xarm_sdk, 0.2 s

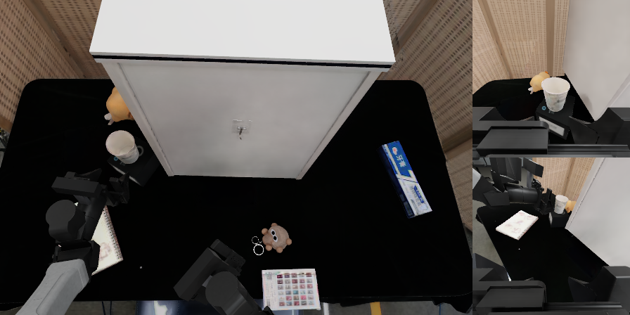R 266 47 160, 53 62 -58, 82 -55 15, 74. L 452 336 124, 98 -1 -22, -1 -100 1, 73. Camera 239 -1 906, 36 2 -93, 13 -99 3
right.set_servo_cartesian([265.8, 47.3, 159.7, 165.3, -52.8, 67.9])
right.set_gripper_position(846)
left.set_servo_cartesian([452.3, 335.7, 124.1, 176.9, -77.5, 2.6])
left.set_gripper_position(841)

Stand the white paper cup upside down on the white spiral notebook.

right.set_servo_cartesian([266.0, 47.5, 160.0, 165.2, -52.8, 68.0])
right.set_gripper_position(850)
left.set_servo_cartesian([460.9, 330.9, 142.4, 182.9, -80.2, -5.3])
left.set_gripper_position(850)
